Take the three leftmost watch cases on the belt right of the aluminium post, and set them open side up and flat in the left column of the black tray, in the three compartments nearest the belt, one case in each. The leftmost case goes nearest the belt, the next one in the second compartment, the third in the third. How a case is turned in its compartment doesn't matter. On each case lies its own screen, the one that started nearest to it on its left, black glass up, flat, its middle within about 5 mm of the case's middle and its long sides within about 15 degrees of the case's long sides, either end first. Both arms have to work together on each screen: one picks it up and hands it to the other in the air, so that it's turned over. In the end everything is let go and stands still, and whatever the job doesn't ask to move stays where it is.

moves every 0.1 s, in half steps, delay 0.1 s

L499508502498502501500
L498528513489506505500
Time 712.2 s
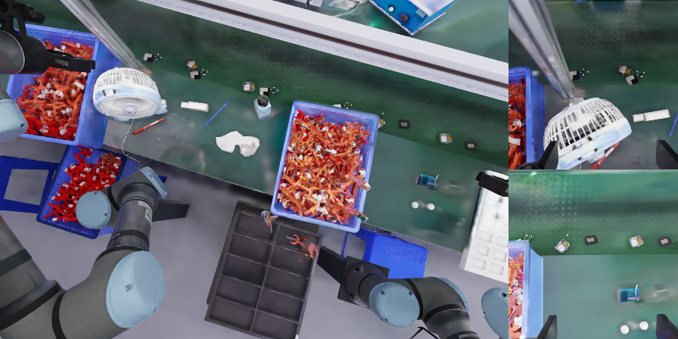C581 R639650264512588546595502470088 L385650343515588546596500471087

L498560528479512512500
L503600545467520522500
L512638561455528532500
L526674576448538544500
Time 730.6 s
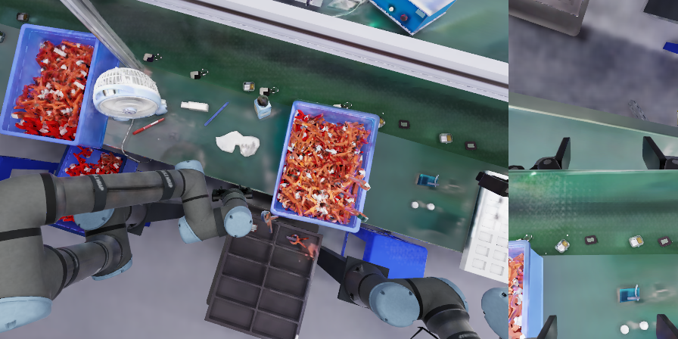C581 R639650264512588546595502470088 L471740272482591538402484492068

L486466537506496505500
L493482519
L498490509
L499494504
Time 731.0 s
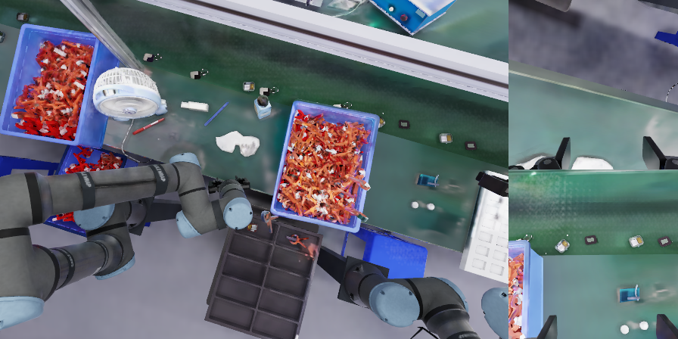C581 R639650264512588546595502470088 L469736276480589540402482490068

L501496502
hold
hold
hold
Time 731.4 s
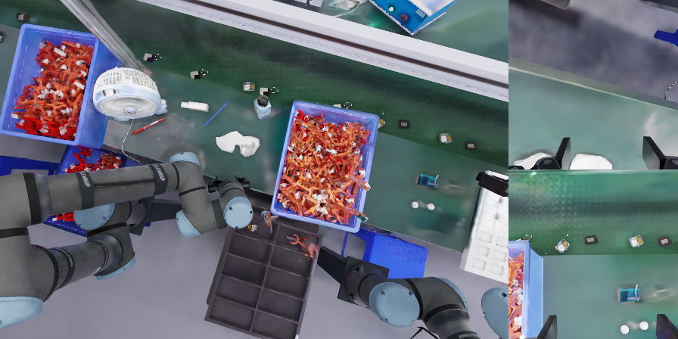C581 R639650264512588546595502470088 L469735277479589540402482489068

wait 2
L504504505498500499500
L512506526489500499500
L524510560479498498500
L537512600467496495500
L546512645457496490500
L549510690451496481500
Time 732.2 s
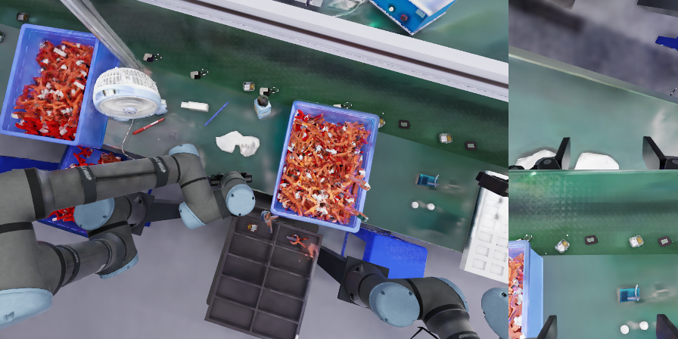C581 R639650264512588546595502470088 L472736285480593531402483490068

L544504729448498471500
L533496761451500462500
L519494709464500469500
L502486720471502465500
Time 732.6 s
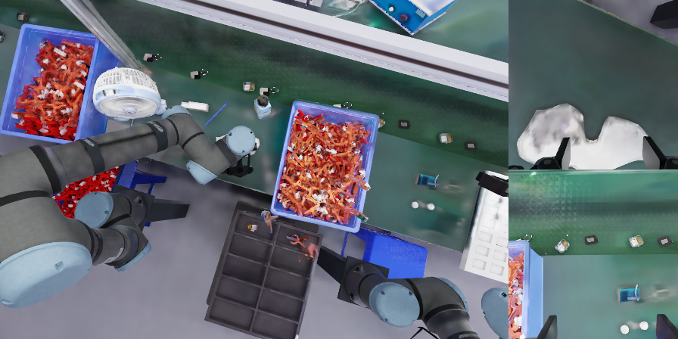C581 R639650264512588546595502470088 L478737311491599510401492492068

L486480723478502461500
L471476727482504459500
L464476713489504462500
L464480671493502469500
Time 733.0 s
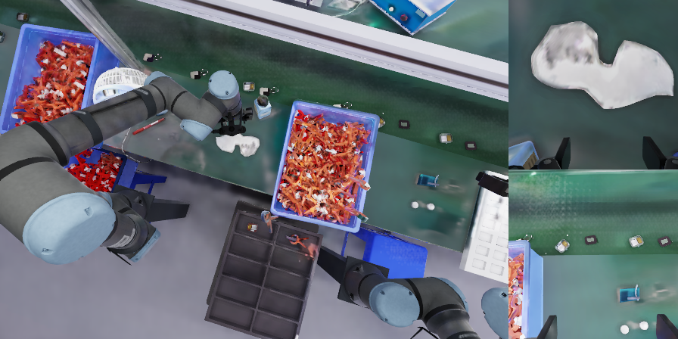C581 R639650264512588546595502470088 L476734337507600501400507493068

L473486614496502480500
L482492568499500488500
L490496536498500494500
L494500516
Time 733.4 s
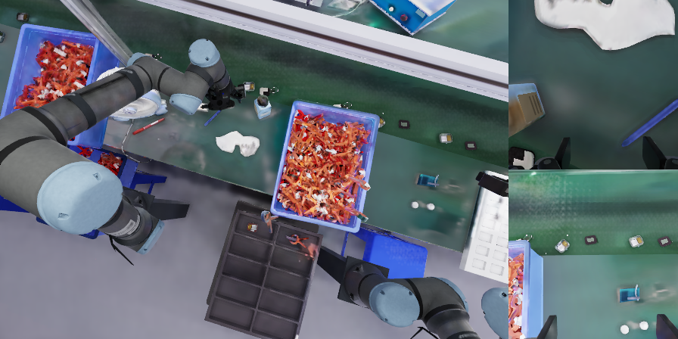C581 R639650264512588546595502470088 L473732351515599500401515493068

L496502507
L497502503
hold
hold
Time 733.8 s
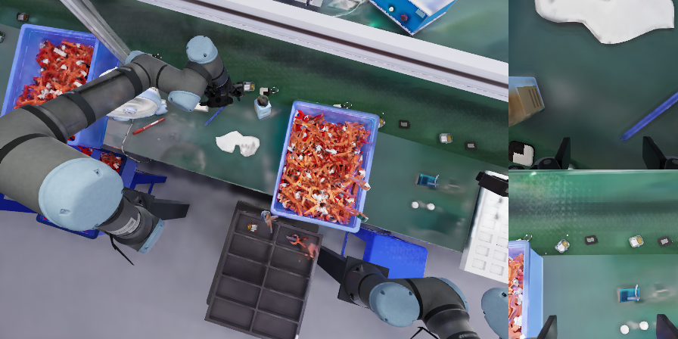C581 R639650264512588546595502470088 L473732352516599499401516493068

L520512534509514504500
L570540603529542514500
L622570667548568523500
L637580677552574529500
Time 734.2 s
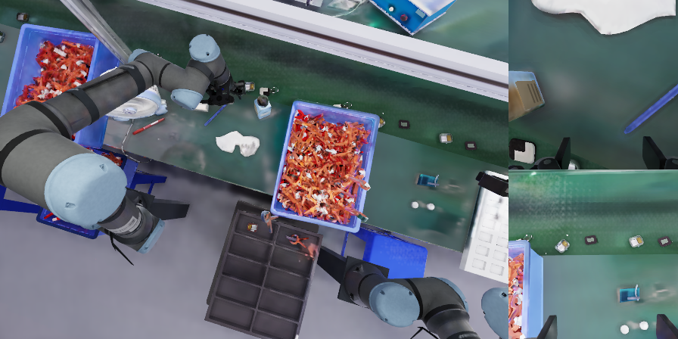C581 R639650264512588546595502470088 L477735359513599504401513503068

L613566638542560523500
L578546588527540515500
L547526547515522508500
L525512522507510504500
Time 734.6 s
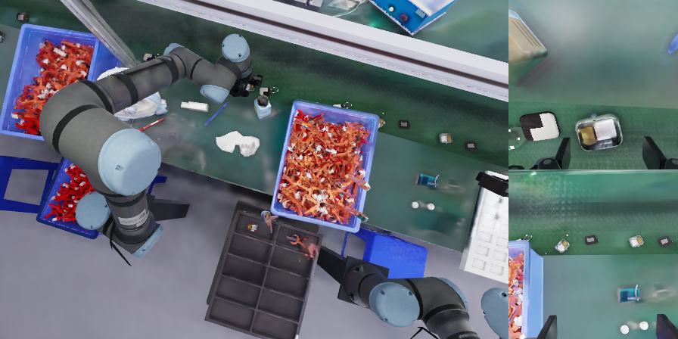C581 R639650264512588546595502470088 L489743375507598518404501528068

L513504509505504503500
L507500502
L504500501
hold
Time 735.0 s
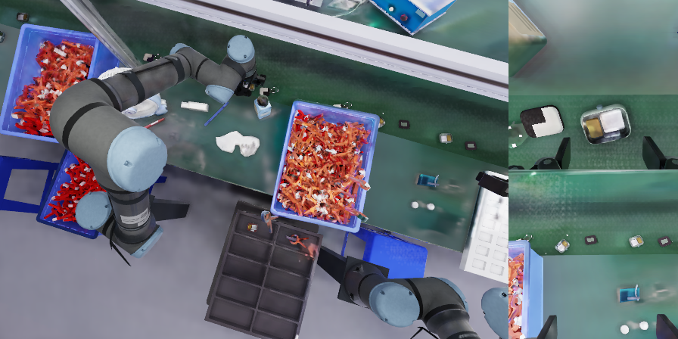C581 R639650264512588546595502470088 L491743376506598520405500530068

hold
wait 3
L497510497
L494522495499502498500
L494534493
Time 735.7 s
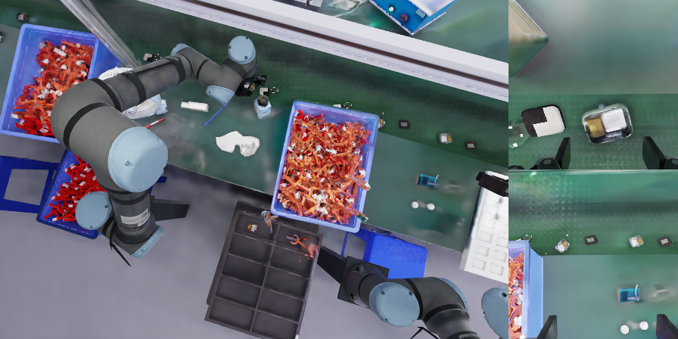C581 R639650264512588546595502470088 L491744376506598520405500530068

L492544494
L492542494
L494536495
L495528497
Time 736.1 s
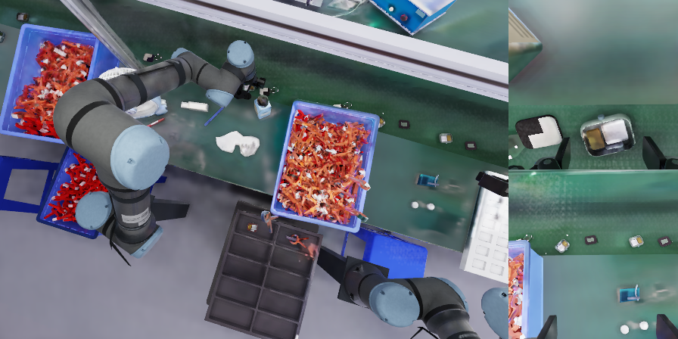C581 R639650264512588546595502470088 L491748375507598520405500530068

L498520499
L498514501
L498508501
L498506501
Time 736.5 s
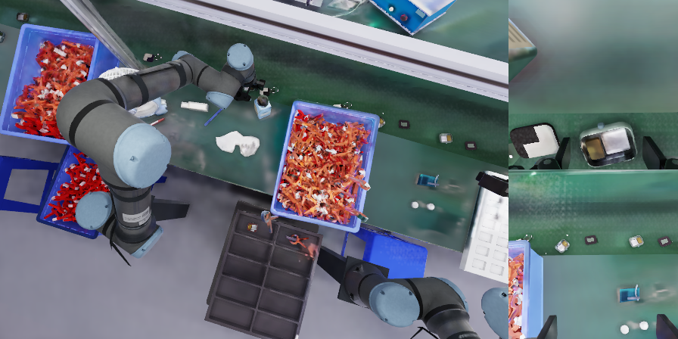C581 R639650264512588546595502470088 L491750375507598520405500531068

L498504501498502501460
L498502501498502501460
L498502501500502500460
hold
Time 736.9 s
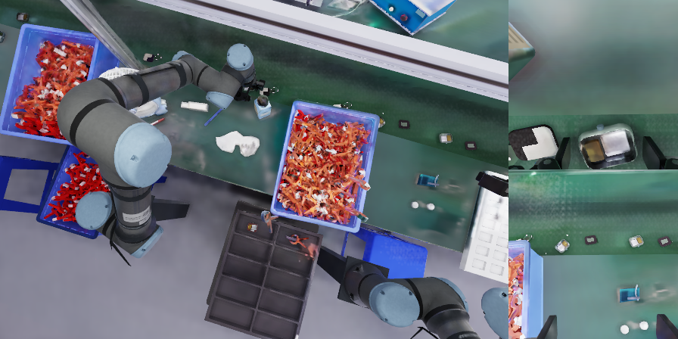C581 R639650264512588546595502470088 L490751375507598519405500531056

L500498500500500500460
L500498500500500500460
L500500500500500500460
L500500500500500500460
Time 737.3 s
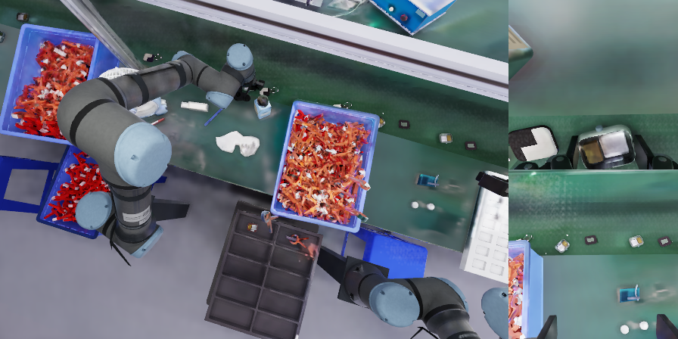C581 R639650264512588546595502470088 L490751375507598520405500531053

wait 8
L502496506
L503492510
L504474513
L504458513
L482436487501490496490
L459414458499480490490
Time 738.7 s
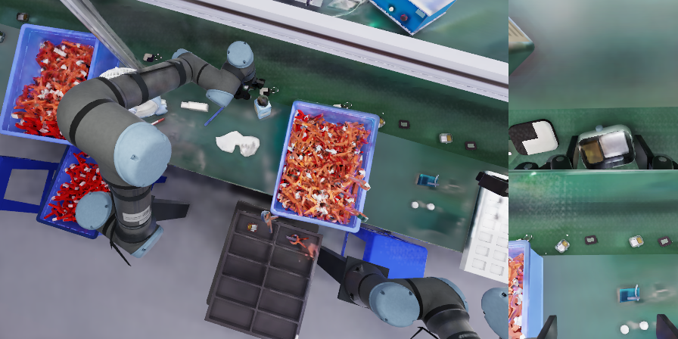C581 R639650264512588546595502470088 L490748376507598519405500531053

L442402429499474482490
L431400406497474476490
L435398390497480468490
L440396380495488462490
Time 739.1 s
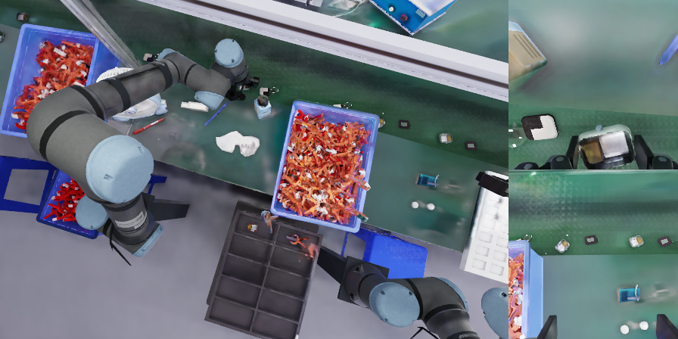C581 R639650264512588546595502470088 L484736368512597520403508522053

L453396374496502457490
L462396371499512452490
L475422401500514465490
L486446431501510475490
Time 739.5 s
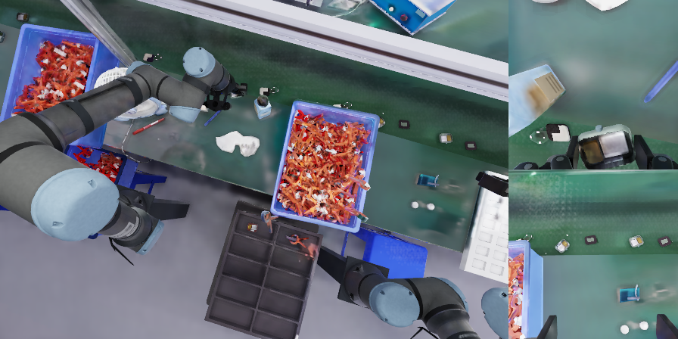C581 R639650264512588546595502470088 L478724353530594518406526522053

L493470460500506485490
L496486480500504494490
L499492490
L499496496
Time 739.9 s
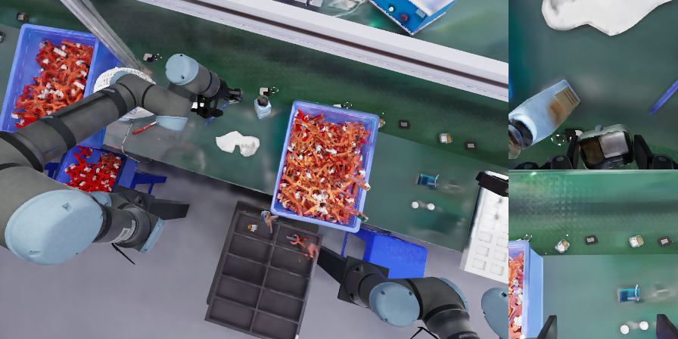C581 R639650264512588546595502470088 L477720348536592517408531525053

hold
hold
hold
hold
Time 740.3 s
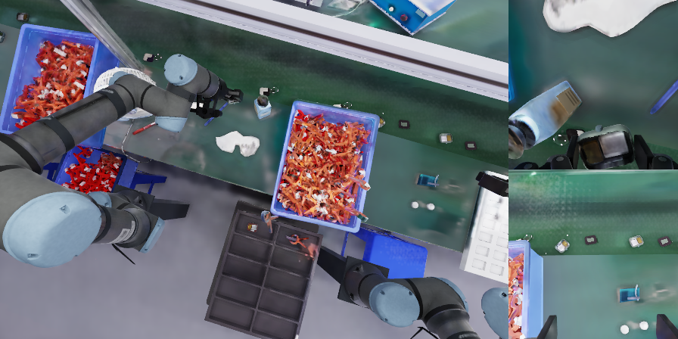C581 R639650264512588546595502470088 L477720348536592517408531525053

L506506486
L520520446498508507490
L537540385498520515490
L549560313497534526490
L549578248498546536490
L535566286499540532490
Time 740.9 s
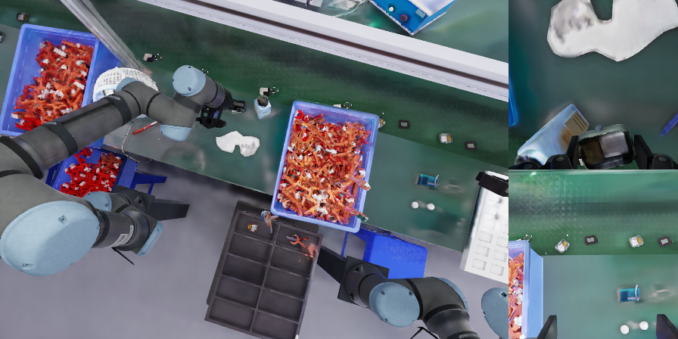C581 R639650264512588546595502470088 L482725333531594513409525533053

L520572255502548535490
L497576234505554540490
L492560286505544532490
L473564270508550535490
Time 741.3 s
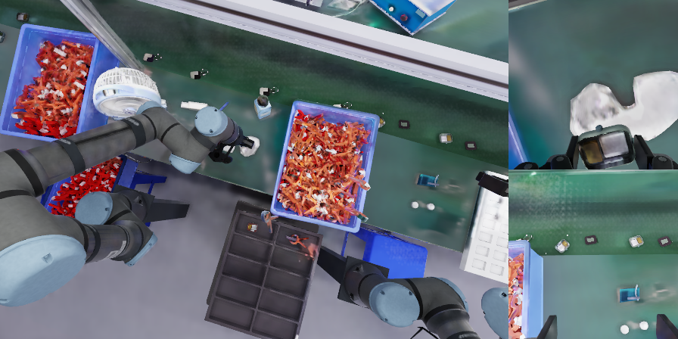C581 R639650264512588546595502470088 L484734302518598509415511552053

L452560272513552536490
L439558276514554535490
L431550299516550533490
L439538347514540525490
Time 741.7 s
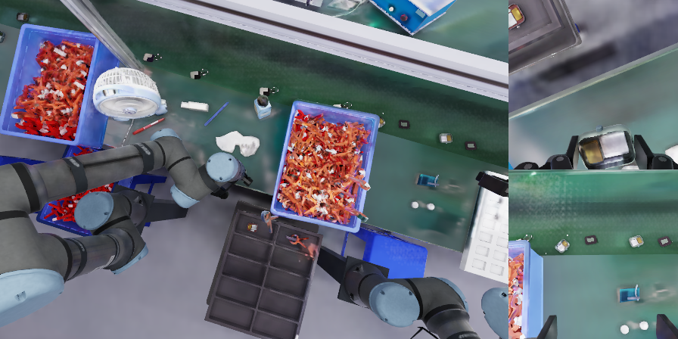C581 R639650264512588546595502470088 L479741276505599511427496569053

L456524400509528518490
L472514441505516511490
L485508471504508505490
L494504485
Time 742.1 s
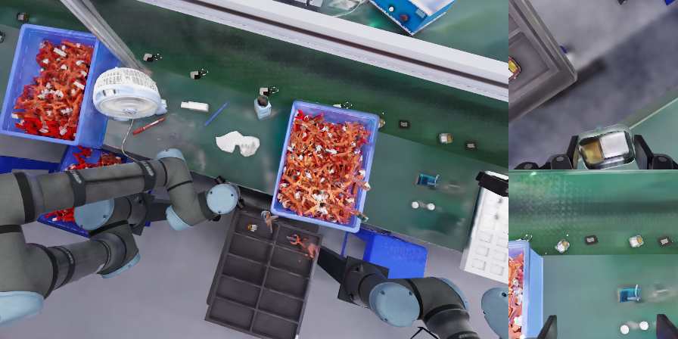C581 R639650264512588546595502470088 L474744264500599514436489576053

L498502492
hold
hold
hold
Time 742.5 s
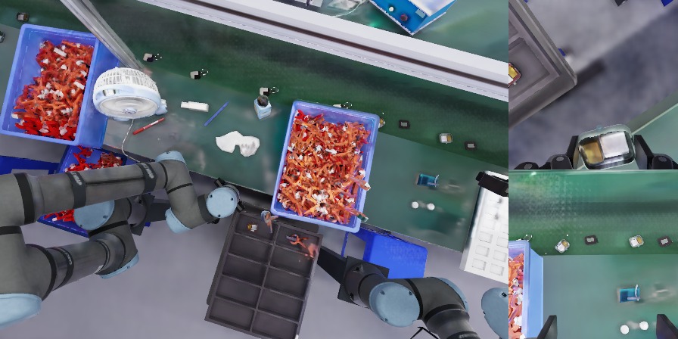C581 R639650264512588546595502470088 L473744263499599515437488576053

L505504494
L519518478499496498490
L538538451501492496490
L557562419502488493490
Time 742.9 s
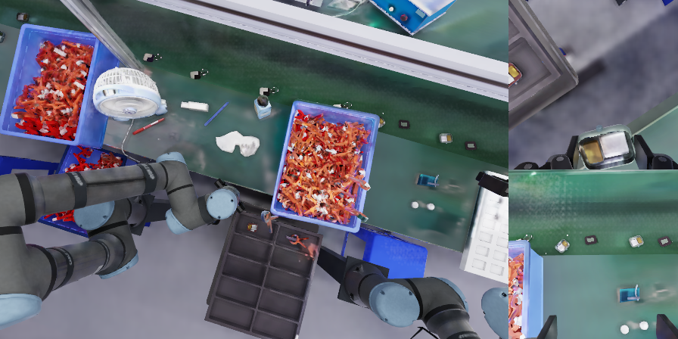C581 R639650264512588546595502470088 L474746261500599515436488576053

L576586382503484489490
L582608347502480487490
L577630315502478485490
L566644291501476483490
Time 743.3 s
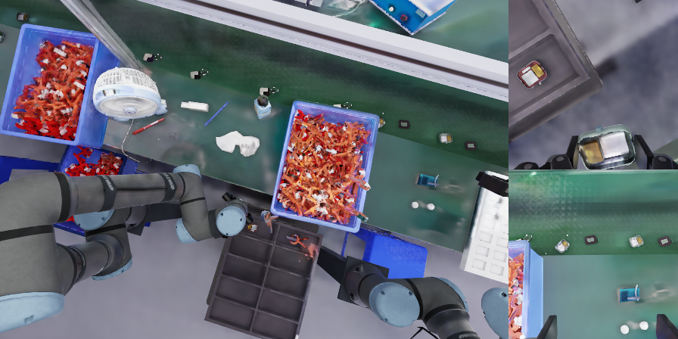C581 R639650264512588546595502470088 L483756247503599516430490571053

L544616335500482487490
L527620330500482485490
L511620332498482486490
L501620331498482486490
